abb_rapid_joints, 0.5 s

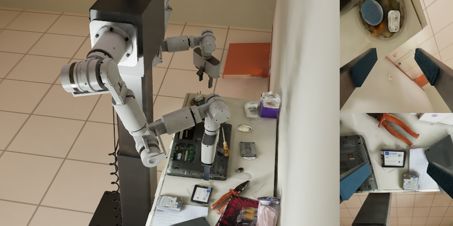R joints -75 103 65 -86 -5 106 27, 323 -116 167, -1 1 -100, 0 -100 -1, 94. L joints -75 -94 76 -113 14 95 142, 191 602 106, -3 25 -97, -81 56 16, 59. Torso joints 414. Base. Camera 502 -1560 1453, -18 80 -58, 97 22 0
T_ROB_R: MoveAbsJ [-75.1,103.5,64.5,-86.2,-5.0,105.5,26.6], vmax, fine, tool0;
T_ROB_R: g_MoveTo 94.0;
T_ROB_L: MoveAbsJ [-74.7,-94.2,75.8,-113.3,14.4,95.1,141.7], vmax, fine, tool0;
T_ROB_L: g_MoveTo 59.2;
Set_torso [414.4];
Set_base [0.0,0.0,0.0];

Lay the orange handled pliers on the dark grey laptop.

T_ROB_R: MoveAbsJ [-74.1,100.9,61.7,-82.1,-1.5,97.3,16.5], vmax, fine, tool0;
T_ROB_L: g_MoveTo 59.8;
